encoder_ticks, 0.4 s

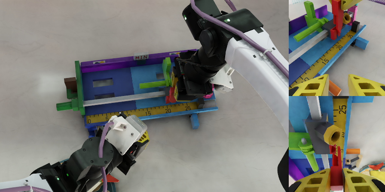R joints 23 110 97 -71 -18 106, 338 -110 134, -4 33 -94, -99 -13 -1, 12. L joints -56 92 29 40 -11 -4, 257 -22 93, 65 -64 -40, -70 -71 0, 22. Camera 3 2 859, 40 -5 -91, -3 -100 4
2308,3300,3149,1238,1843,3255,12,1410,3097,2380,2501,1926,1998,22

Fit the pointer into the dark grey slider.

2310,3302,3134,1256,1843,3257,0,1410,3097,2380,2501,1926,1998,21
